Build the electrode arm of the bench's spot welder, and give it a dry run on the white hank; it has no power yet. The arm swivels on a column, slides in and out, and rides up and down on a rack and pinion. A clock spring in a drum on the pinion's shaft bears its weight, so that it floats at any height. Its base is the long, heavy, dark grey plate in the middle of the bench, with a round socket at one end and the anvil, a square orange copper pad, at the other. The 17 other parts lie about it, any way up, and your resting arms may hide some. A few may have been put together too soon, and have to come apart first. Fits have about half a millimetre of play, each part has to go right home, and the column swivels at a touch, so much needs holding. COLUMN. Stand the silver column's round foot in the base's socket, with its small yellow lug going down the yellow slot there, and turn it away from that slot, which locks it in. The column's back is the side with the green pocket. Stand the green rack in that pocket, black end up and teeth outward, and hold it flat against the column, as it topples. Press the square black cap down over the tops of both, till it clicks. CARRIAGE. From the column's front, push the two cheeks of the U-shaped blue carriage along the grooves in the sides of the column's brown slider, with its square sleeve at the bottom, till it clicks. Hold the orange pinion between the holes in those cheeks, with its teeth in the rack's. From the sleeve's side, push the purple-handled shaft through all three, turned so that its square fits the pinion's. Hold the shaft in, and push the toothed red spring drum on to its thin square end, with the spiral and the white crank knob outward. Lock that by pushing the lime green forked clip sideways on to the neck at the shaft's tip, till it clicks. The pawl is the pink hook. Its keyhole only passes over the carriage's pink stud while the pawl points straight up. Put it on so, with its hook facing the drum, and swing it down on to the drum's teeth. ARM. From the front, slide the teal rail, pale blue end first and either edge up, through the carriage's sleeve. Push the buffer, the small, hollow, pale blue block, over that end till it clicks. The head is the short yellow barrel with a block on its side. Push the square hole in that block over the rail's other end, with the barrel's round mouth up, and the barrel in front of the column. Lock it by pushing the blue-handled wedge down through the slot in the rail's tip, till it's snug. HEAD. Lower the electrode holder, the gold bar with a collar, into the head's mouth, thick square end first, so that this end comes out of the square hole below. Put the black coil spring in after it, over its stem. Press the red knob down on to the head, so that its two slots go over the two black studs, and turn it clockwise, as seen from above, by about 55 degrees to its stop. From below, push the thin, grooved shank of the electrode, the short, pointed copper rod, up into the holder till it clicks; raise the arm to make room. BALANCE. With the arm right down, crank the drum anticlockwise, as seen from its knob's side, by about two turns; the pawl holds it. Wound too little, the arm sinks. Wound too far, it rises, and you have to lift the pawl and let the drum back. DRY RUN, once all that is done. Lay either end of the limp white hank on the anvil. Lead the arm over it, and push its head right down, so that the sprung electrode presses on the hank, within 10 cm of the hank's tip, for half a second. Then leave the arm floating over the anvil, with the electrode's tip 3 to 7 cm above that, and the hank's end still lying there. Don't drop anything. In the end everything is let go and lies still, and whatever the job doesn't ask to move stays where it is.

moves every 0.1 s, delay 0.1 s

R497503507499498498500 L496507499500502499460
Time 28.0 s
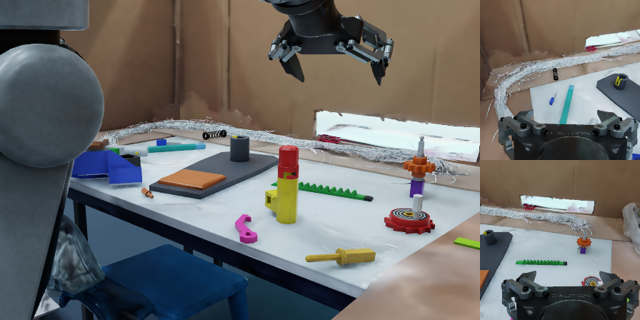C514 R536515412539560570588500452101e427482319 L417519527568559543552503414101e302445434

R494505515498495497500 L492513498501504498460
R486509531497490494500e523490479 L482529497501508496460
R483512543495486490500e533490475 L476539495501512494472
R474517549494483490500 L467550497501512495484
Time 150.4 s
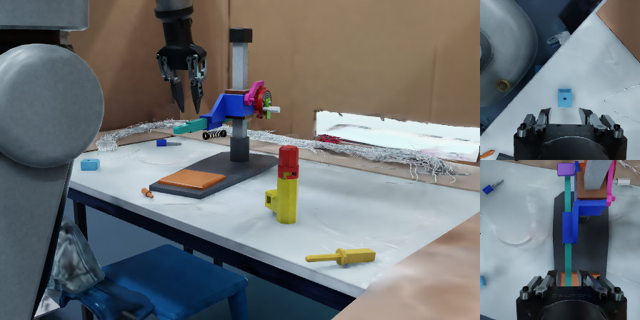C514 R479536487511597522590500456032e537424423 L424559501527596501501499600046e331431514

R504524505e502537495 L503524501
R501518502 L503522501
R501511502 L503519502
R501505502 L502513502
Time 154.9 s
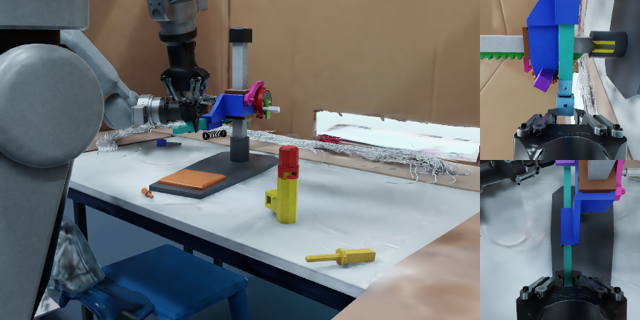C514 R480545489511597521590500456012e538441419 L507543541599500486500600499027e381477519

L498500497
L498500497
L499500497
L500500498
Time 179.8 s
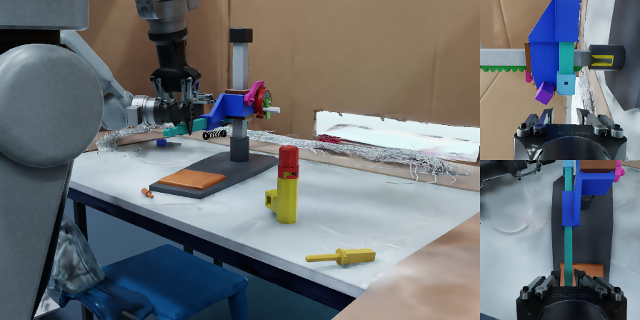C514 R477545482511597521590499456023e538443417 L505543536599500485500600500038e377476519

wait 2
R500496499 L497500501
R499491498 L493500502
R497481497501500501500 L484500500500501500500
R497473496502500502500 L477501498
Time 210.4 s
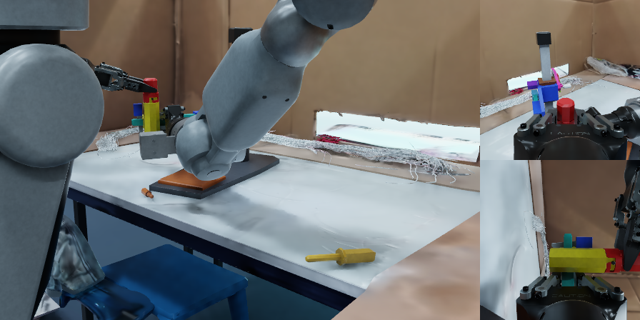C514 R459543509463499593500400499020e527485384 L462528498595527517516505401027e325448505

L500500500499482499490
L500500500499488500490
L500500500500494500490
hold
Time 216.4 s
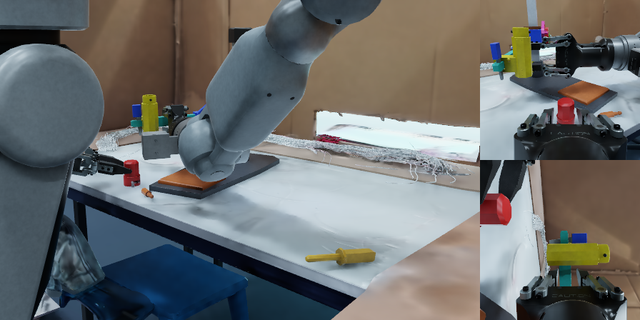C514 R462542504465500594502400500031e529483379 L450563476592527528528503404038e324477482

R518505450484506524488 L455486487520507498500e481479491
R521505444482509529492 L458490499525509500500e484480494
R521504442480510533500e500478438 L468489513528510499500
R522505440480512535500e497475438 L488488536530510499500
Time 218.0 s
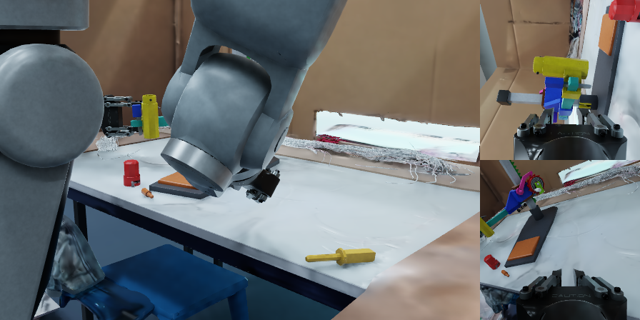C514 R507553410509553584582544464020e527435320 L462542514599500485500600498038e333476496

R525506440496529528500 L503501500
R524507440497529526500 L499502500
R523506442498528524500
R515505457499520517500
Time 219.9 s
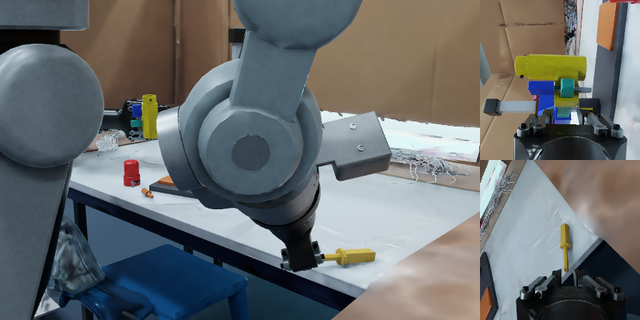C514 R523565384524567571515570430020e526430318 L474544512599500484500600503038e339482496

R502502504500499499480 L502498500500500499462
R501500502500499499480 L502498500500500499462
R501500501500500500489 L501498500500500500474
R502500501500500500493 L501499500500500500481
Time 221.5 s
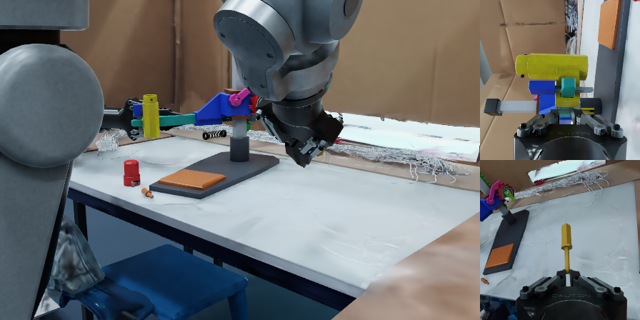C514 R522534403513565575591523465007e521403318 L475543512599500484500600503020e340482496

R490454539498465465493e490468506
R485459541499465465493e492476505
R473471544499464465493
R469479547501465464493
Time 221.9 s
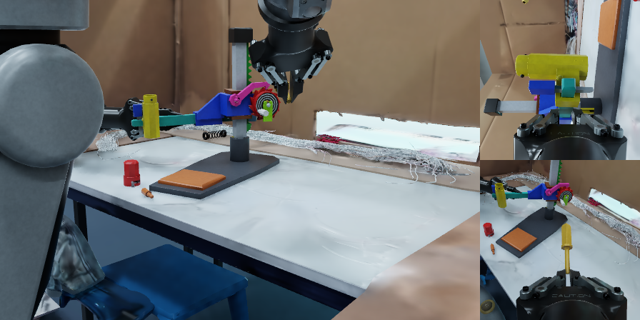C514 R516519419506563578593469518007e519395319 L475543512599500484500600503020e340482496

R464482550503466465493
R463483550504466465493
R462483550506466465493
R463484549506466464493
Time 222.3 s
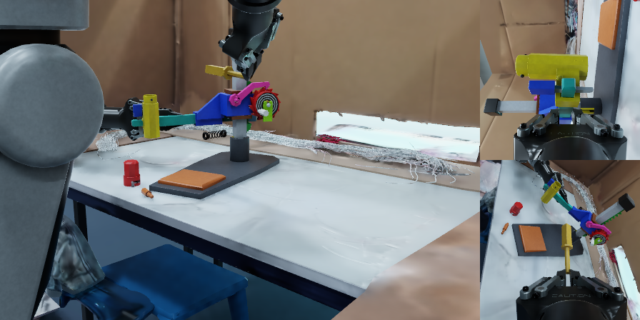C514 R503513436498559581552432551007e521404318 L475543512599500484500600503020e340482496

R463485549507467464493
R463483551509468464493
R464483549510468463493
R464482549511468463493
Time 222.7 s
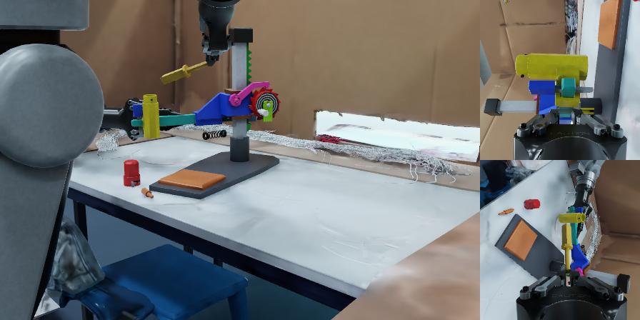C514 R487509455489555583479417552007e526429319 L475543512599500484500600503020e340482496

R464483549512469463493e500587526
R465484549513470463493e497584537
R467486547513471463493
R465486548514471463493
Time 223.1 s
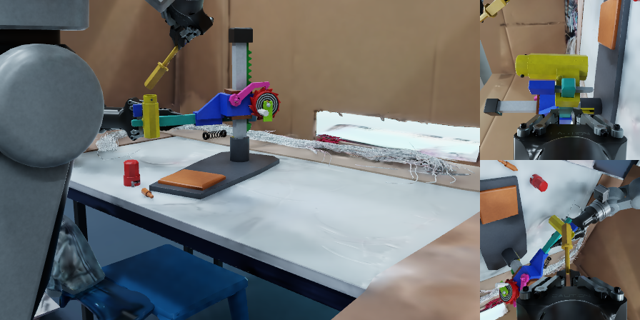C514 R471504474479550584420442514007e527461332 L475543512599500484500600503020e340482496

R467488546515473465493
R468492542514474467493
R478501530509482476493
R486507520506489485493
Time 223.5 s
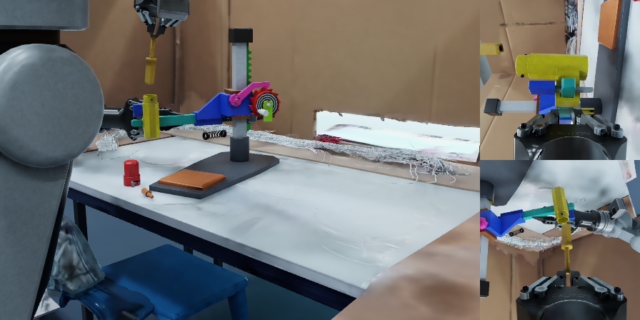C514 R458501492469545584405493469007e530476355 L475543512599500484500600503020e340482496

R493510509503495493493
R498510502e507493507
R500505500e507492504
R501502500
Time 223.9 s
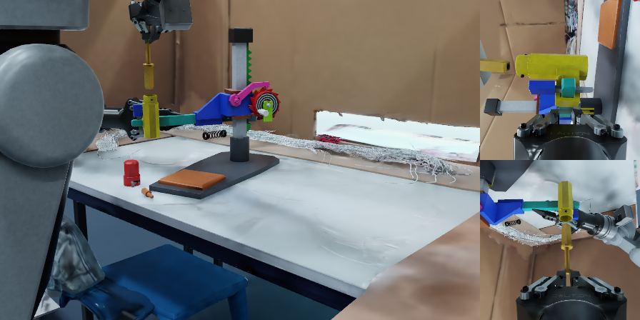C514 R456504494468544584406499465007e532476361 L475543512599500484500600503020e340482496

hold
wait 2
R499500500500495500493
R499500500500489499493
R504500502500487498493
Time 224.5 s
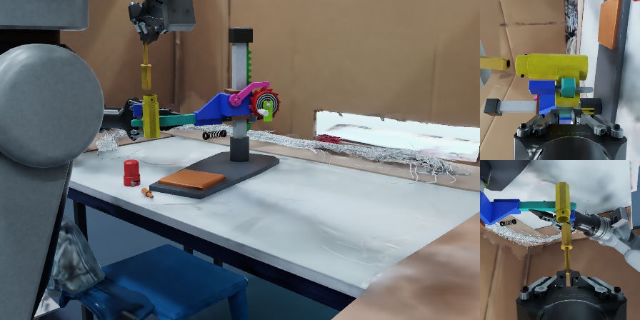C514 R455504494463545582409499459007e534473361 L475543512599500484500600503020e340482496

R504500502499486498493
R505500502499485497493e514478510
R505500503500485497493e513479512
R506501503500485498493
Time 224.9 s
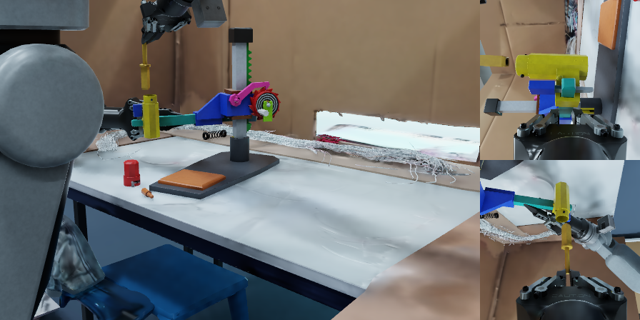C514 R455504493447546571420500440007e539466364 L475543512599500484500600503020e340482496

R505501502500485498493
R504501503500485498493
R503500503499484498493
R504500503499485498493
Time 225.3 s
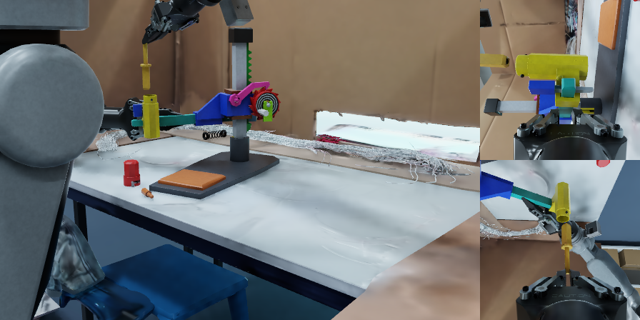C514 R455504493432548556437501422007e542460371 L475543512599500484500600503020e340482496

R505500504500485498493
R503502503500487498493
R504501504500489498493
R502501502500494499493
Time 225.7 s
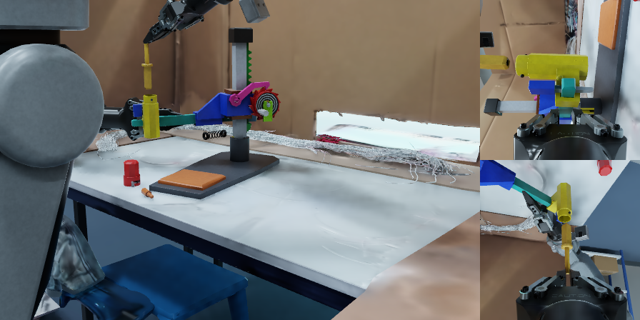C514 R456504493423550540455502411007e544457380 L475543512599500484500600503020e340482496

R503501503
hold
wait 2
R500503500499500499493
R500507500499500498493
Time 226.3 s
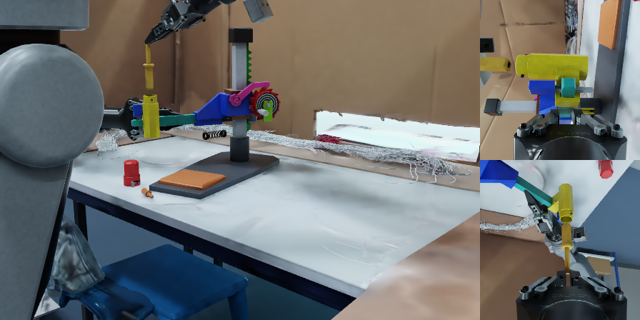C514 R457504494422550537458502409007e544457382 L475543512599500484500600503020e340482496

R500511501
R500515501
R500517501
R499517500
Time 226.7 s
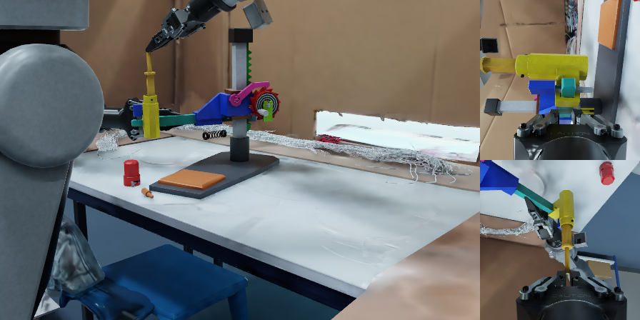C514 R457509494423552537458503409007e544458383 L475543512599500484500600503020e340482496

R499515500
R499513500
R500508501
R500505501
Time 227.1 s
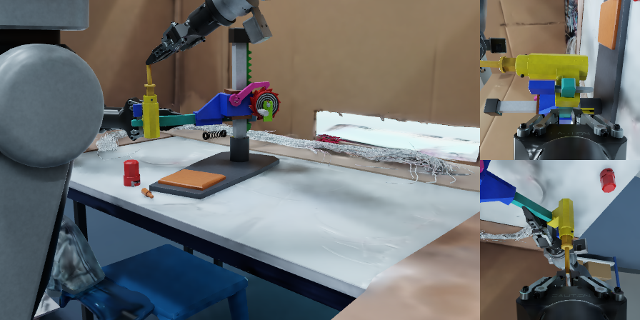C514 R457514495423552537458502409007e543460384 L475543512599500484500600503020e340482496

R500504500
R499504500
R499502500
hold
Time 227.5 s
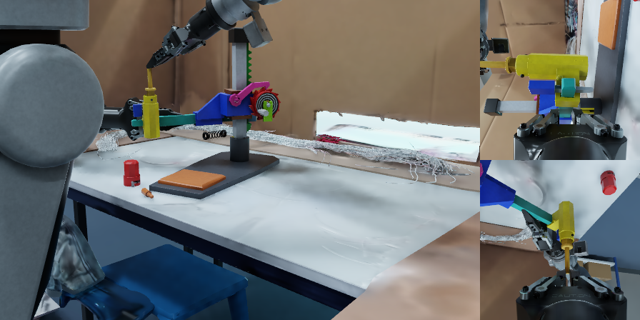C514 R457516495423552537458502409007e543460384 L475543512599500484500600503020e340482496

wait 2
R499502500
R500503500
R500504500
R500504500
R500504500
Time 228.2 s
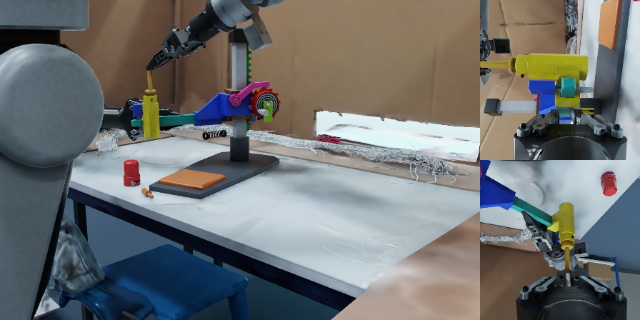C514 R457517495423552537458502409007e542461384 L475543512599500484500600503020e340482496

R500504500
R500502500
hold
hold
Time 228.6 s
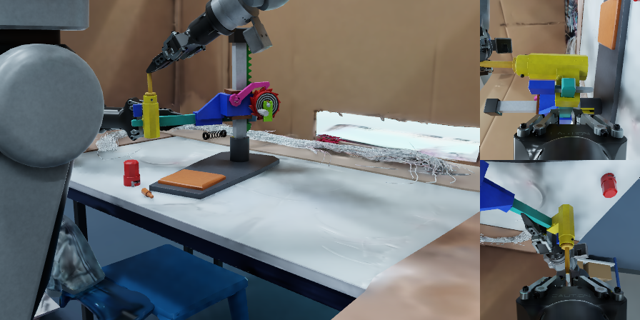C514 R457518495423552537458502409007e542461384 L475543512599500484500600503020e340482496

hold
R500503500500499501493
R500505500501499502493
R500508500
R500509500
R500506500
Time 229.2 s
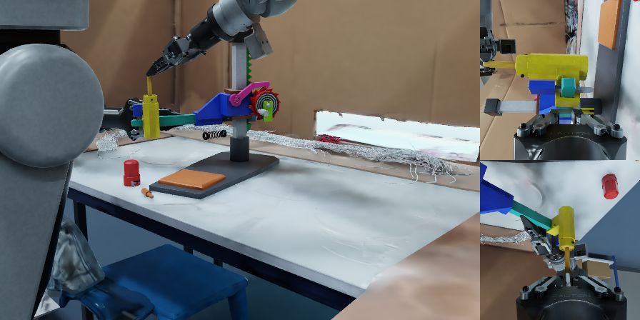C514 R457520495422550537459502409007e542462384 L475543512599500484500600503020e340482496

R500505500
R500504500
R500503500
hold
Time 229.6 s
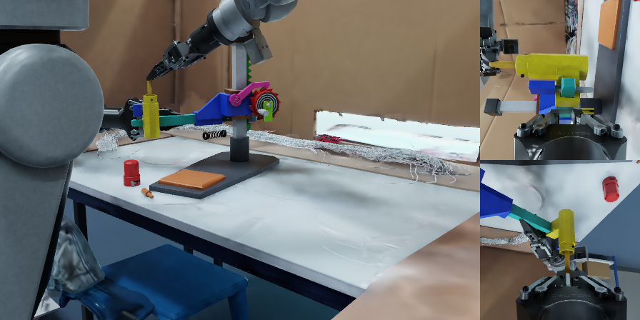C514 R457522495422550537459502409007e541463385 L475543512599500484500600503020e340482496

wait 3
R500504500
R500508500
R500510500
R500510500
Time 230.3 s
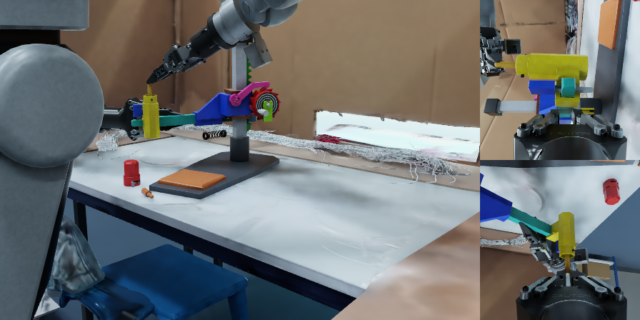C514 R457524495422550537459502409007e541464385 L475543512599500484500600503020e340482496

R500508500
R500506500
R500503500
hold
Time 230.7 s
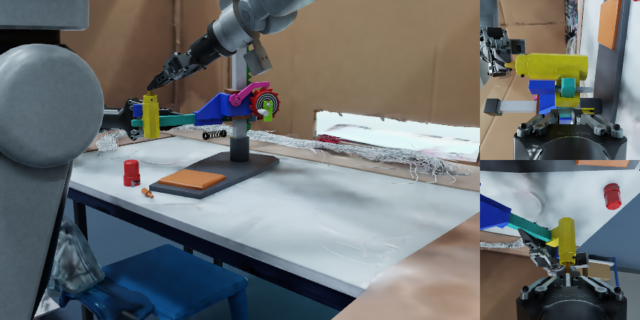C514 R457526495422550537459502409007e540465385 L475543512599500484500600503020e340482496

hold
hold
R500500500500500500514
R500500500500500500513
R500500500500500500510
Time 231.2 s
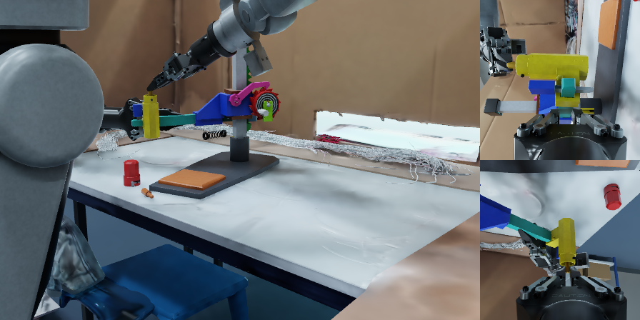C514 R457527495422550537459502409017e540465385 L475543512599500484500600503020e340482496

hold
hold
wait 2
L500500500500500500514
L500500500500500500513
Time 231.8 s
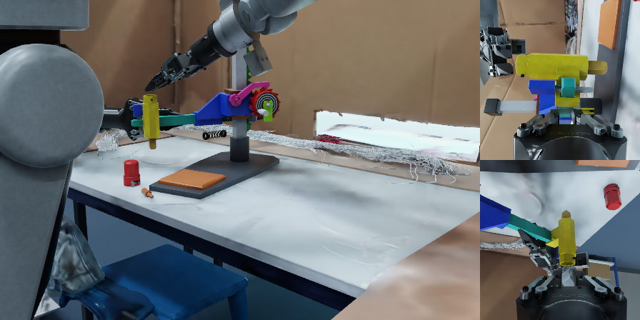C514 R457527495422550537459502409019e540465385 L475543512599500484500600503020e340482496

L500499500500500500511
hold
hold
hold
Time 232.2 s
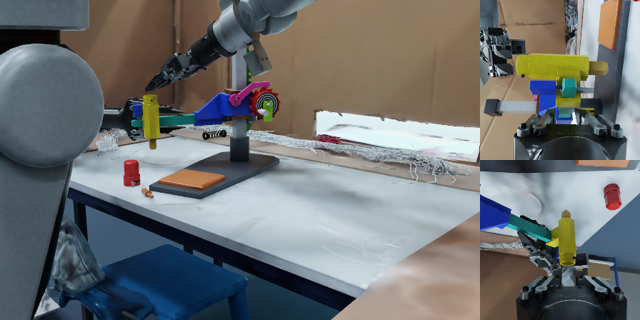C514 R457527495422550537459502409019e540465385 L475543512599500484500600503032e340482496

hold
R504498498 L496500502
R507496497 L493500505
R513493498497504506500 L488502512503499502500
R516490501495508513500 L484503519505499503500
R518500505490514523521 L489505529513499510509
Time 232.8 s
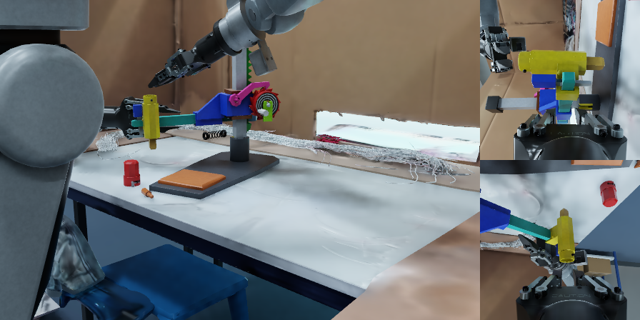C514 R459524494420546538456497410019e540466383 L471544515599502484499600505032e338480498

R516507508487519531521 L496507537521499516509
R513519507484522535514 L504502545528500519506
R509523506482523537500 L507505545531500522500
R506526504481523537500 L509503546533499523500
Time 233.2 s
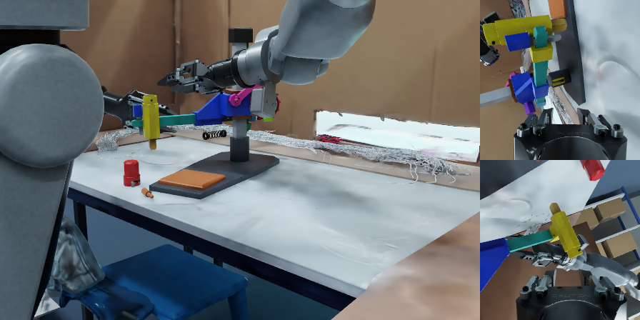C514 R464526498418516555444456429039e534476376 L469550532594533492472589536040e335470503

R506526503480523536500 L510503545532499523500
R505527502479523536500 L511502543532500522500
R504525502479523536500 L509504544532500523500
R502524502481521535500e463527473 L510505541530500522500e522517506
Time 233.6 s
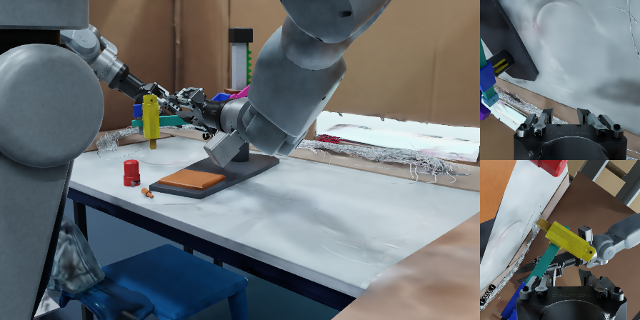C514 R467535500439496579462414467039e523489367 L471554553576563518445546570040e338466508

R500521501482520533500e463524474 L511505538528500520500e527523504
R501514501486516524500 L509504528520499514500
R499507500491510516500 L506502519513499510500
R501500502497505508500 L501503510507500505500
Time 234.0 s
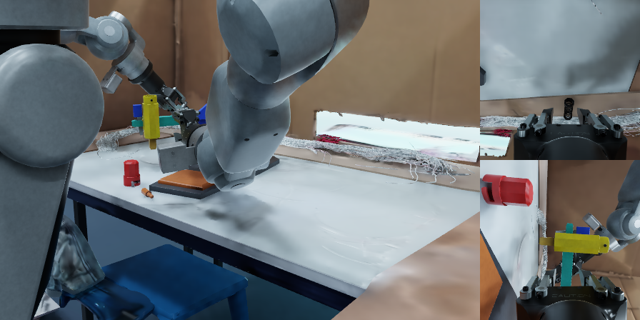C514 R468543501466497594498400497039e511497358 L473557569556570544438500578040e346472511

L502500503
R501498501
hold
hold
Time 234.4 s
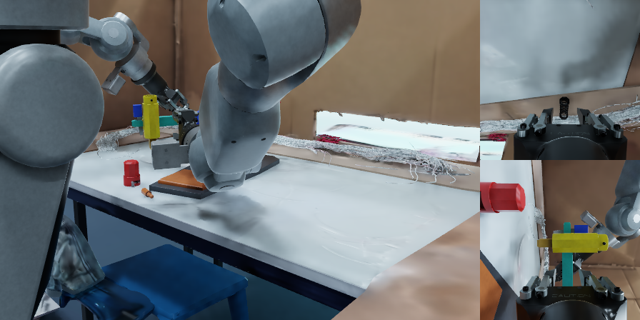C514 R467543501466497594500400497039e509498357 L474557569556570545438499578040e348474511

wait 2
R498499509500500499500 L505506504
R495499519 L509513507
R493498524 L513516508
R492500522499501499500 L513517511
R495501516 L512515510
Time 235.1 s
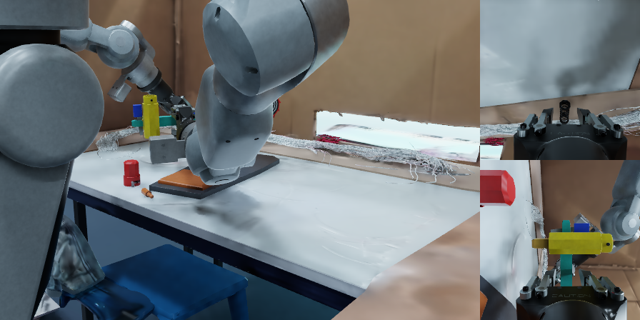C514 R465543510467498595499400498039e507500362 L479563573556570545438499579040e353477511

R496500510 L509513509
R500502504 L506509506
L505505505
R500501500500499500460 L503502502500500500460
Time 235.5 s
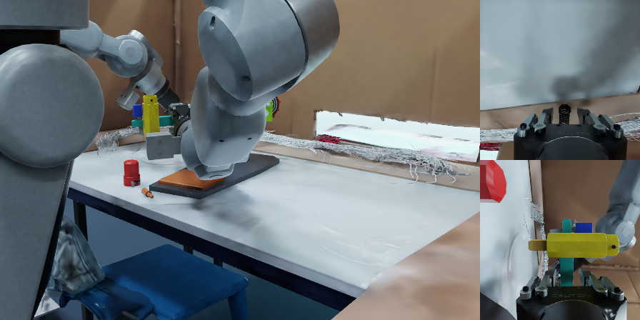C514 R464543512468498595499400498039e506501365 L481567575556570545438498579040e358479511

R500501500500499500460 L502500501500500500460
R500501500500500500473 L502499500500500500472
R499500500500500500481 L502499500500500500481
R499500500500500500481 L502500499500500500481
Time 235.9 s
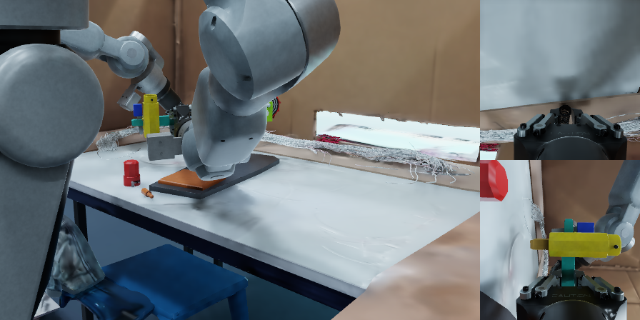C514 R464543512467498594499400497020e507501365 L481567575555570545438498578020e359480511

R500500500500500500481 L501500500500500500481
L501495500
L500491500
L499480493495496499490
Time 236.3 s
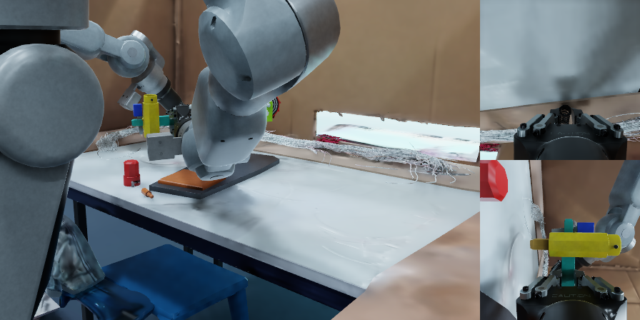C514 R464543512467498594499400497020e507501365 L481566575555570545438498579020e358480511

L497473486491493499490
L495466471483487499490
L491466458475481499490
L493461450472479498490
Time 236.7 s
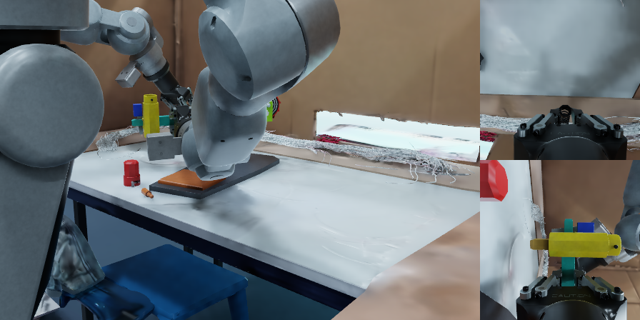C514 R464543512467498594499400497020e507501365 L477557567547579538425513565020e355478511

L491460449471478498490
L491461447471478498490e497496501
L490462449471477499490e496492504
L488462451471477499490
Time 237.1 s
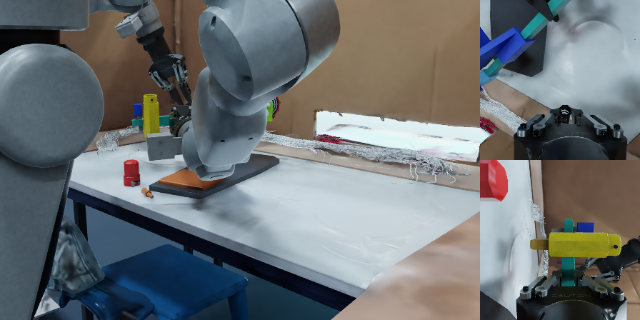C514 R464543512467498594499400497020e507501365 L471541542538592511409536518020e353479509

L488462451470476499490
L486464451470477500490
L487465450470477499490e477479502
L486465451470476499490e469472501
